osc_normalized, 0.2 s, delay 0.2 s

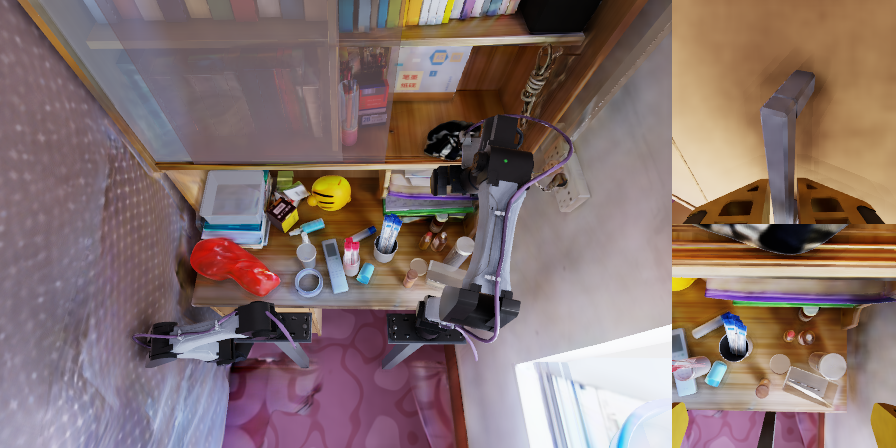R 271 -255 478, 45 0 -89, 1 -100 0, 93. L 120 323 -136, 89 -21 -41, 42 0 91, 10. Camera -195 22 1166, 46 2 -89, 1 -100 -1

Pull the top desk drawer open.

[0.000, 0.000, 0.000, 0.000, 0.000, 0.000, -1.00, -0.144, -0.009, 0.005, -0.004, -0.002, 0.004, 1.00]
